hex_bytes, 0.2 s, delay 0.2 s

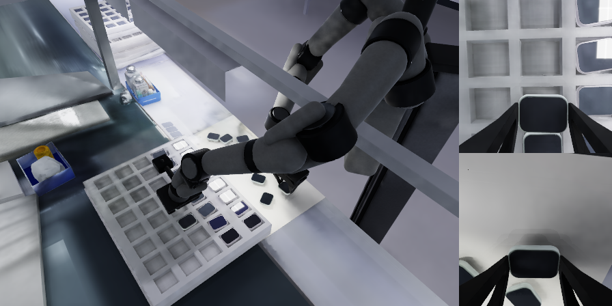R 185 832 670, -1 100 0, 65 0 -76, 47. L -151 743 545, -25 90 35, 81 0 59, 47. Camera 846, 0 71 70, 100 0 0

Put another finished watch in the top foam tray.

8007FC8058068087FC8B17FD8058078008008008B3
